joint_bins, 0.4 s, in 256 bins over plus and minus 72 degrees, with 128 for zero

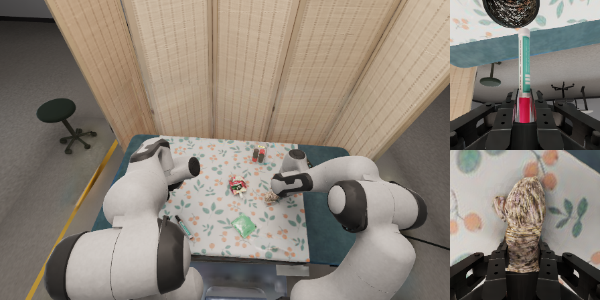R joints -16 26 20 -129 -19 151 38, 537 -201 33, 0 -1 -100, -90 -44 0, 32. L joints 19 -12 -9 -150 78 135 11, 451 451 242, 24 76 -60, -96 29 -1, 15. Camera -64 79 1068, 64 3 -77, 8 -100 3

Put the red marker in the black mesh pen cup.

128 129 127 128 127 129 128 0 128 128 128 128 128 128 128 0
